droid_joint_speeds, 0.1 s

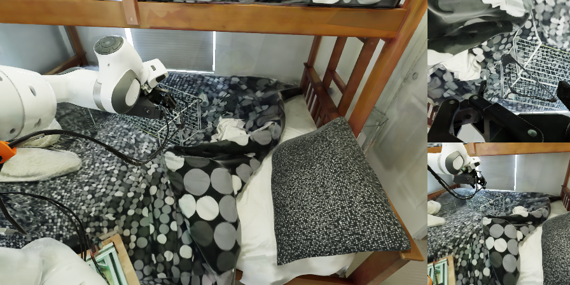R joints 23 -22 21 -134 9 147 -3, 408 407 451, 40 36 -84, -66 75 1, 89. Camera 162 -302 906, 43 63 -65, 82 -57 0

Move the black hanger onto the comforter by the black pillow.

[0.04, 0.27, 0.13, 0.16, -0.05, 0.26, -0.04, 0.00]
